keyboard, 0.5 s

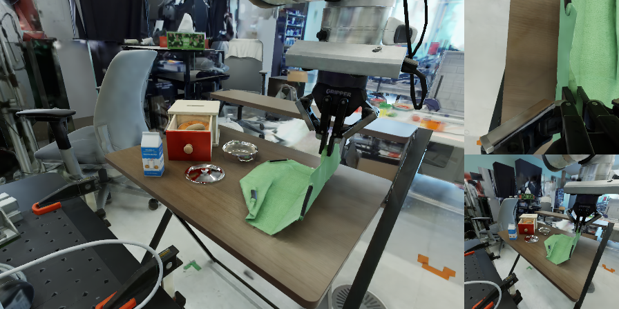R 177 167 416, 2 100 7, -85 -1 53, 9. Camera 302, 2 41 91, 100 -4 0

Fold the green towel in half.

> a4 r2 w5 i1 l1 x9
